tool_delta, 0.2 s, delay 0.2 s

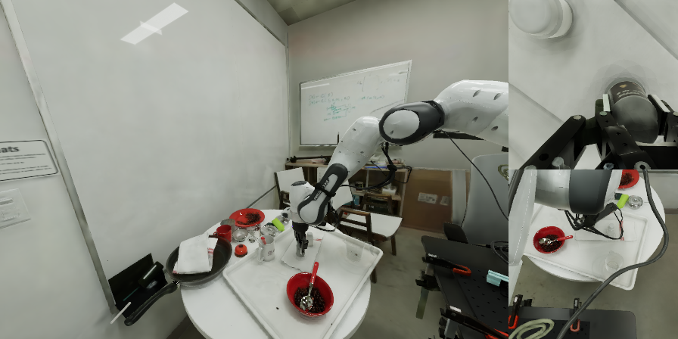R 186 598 726, 1 100 0, 12 0 -99, 36. Camera 654, -2 24 97, 100 7 0

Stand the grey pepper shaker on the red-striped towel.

R493504511500499496464
